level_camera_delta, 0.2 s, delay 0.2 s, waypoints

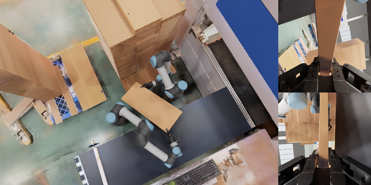R 323 1842 -67, -37 30 88, 13 95 -27, 18. L 36 2046 496, -95 5 -29, -13 -95 27, 17. Camera 1941, 0 98 20, 100 0 0

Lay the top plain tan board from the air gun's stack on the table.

R508510501500500500483 L508515497499500500483
